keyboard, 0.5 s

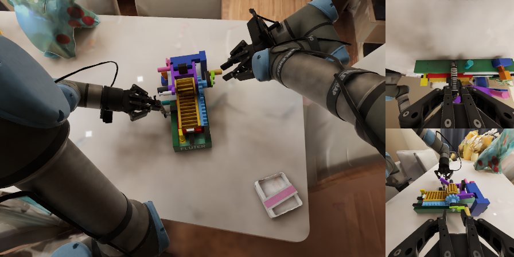R 56 603 518, -81 58 -8, -10 0 100, 40. L -179 667 444, 88 47 9, -10 -1 99, 18. Camera 758, -7 88 46, 100 8 0

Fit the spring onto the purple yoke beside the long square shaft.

R> x1 L> d4 x17
